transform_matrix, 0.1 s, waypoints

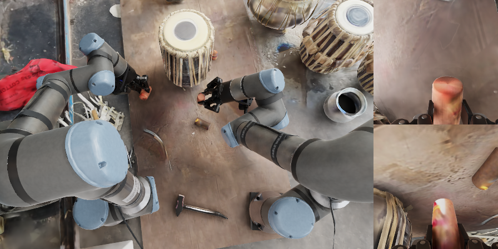R 418 -37 101, 7 67 -74, -99 10 0, 33. L 465 206 55, -10 -38 -92, 2 92 -38, 36. Camera 74 0 989, 26 2 -97, 3 -100 -1
right matrix: -0.074 -0.995 0.074 0.418 -0.733 0.104 0.673 -0.037 -0.677 -0.004 -0.736 0.101; gripper: 0.033
left matrix: -0.995 0.017 -0.102 0.465 0.054 0.924 -0.379 0.206 0.088 -0.383 -0.920 0.055; gripper: 0.036

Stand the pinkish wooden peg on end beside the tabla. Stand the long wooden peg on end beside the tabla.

right matrix: -0.216 -0.955 0.204 0.493 -0.708 0.297 0.640 -0.087 -0.672 -0.006 -0.740 0.082; gripper: 0.000
left matrix: -0.895 -0.359 -0.265 0.507 -0.176 0.830 -0.530 0.200 0.410 -0.427 -0.806 0.062; gripper: 0.000
